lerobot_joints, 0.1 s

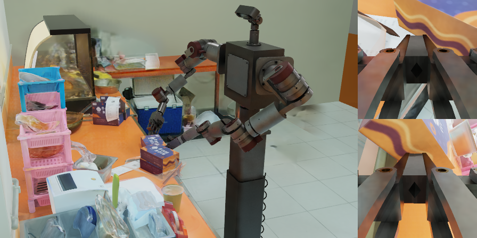R joints 91 -35 -116 -58 -17 -54 -2, 362 -402 30, 52 78 -34, 57 -2 82, 0. L joints 41 111 9 -41 2 31 -78, 373 -183 28, 46 -63 -62, -81 -58 -1, 0. Camera 936 1678 932, -32 -88 -34, -94 34 0
{"right_j1.pos": 91.5, "right_j2.pos": -35.4, "right_j3.pos": -116.2, "right_j4.pos": -57.9, "right_j5.pos": -16.6, "right_j6.pos": -54.1, "right_j7.pos": -2.4, "right_grip.pos": 0, "left_j1.pos": 41.5, "left_j2.pos": 111.3, "left_j3.pos": 9.1, "left_j4.pos": -41.2, "left_j5.pos": 2.0, "left_j6.pos": 30.9, "left_j7.pos": -78.0, "left_grip.pos": 0}

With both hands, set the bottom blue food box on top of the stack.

{"right_j1.pos": 91.9, "right_j2.pos": -35.9, "right_j3.pos": -116.4, "right_j4.pos": -58.2, "right_j5.pos": -16.9, "right_j6.pos": -53.3, "right_j7.pos": -2.3, "right_grip.pos": 0, "left_j1.pos": 41.2, "left_j2.pos": 112.7, "left_j3.pos": 9.5, "left_j4.pos": -39.3, "left_j5.pos": 1.6, "left_j6.pos": 30.1, "left_j7.pos": -78.2, "left_grip.pos": 0}
